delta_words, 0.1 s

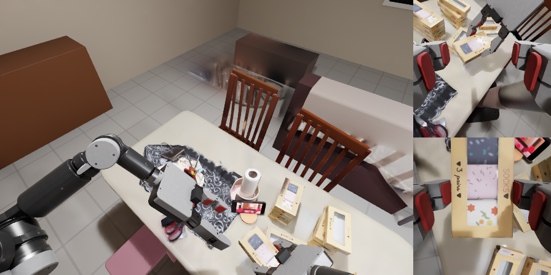R 230 854 155, -19 93 32, 81 -3 59, 90. L 58 652 205, 71 66 -25, -6 -29 -95, 106. Base. Camera 1048, 0 75 66, 100 0 0

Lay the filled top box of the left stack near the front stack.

R left 21 near 41 tipnear 1 ccw 6 tipleft 2 close 1 L tipaway 0 B500500500
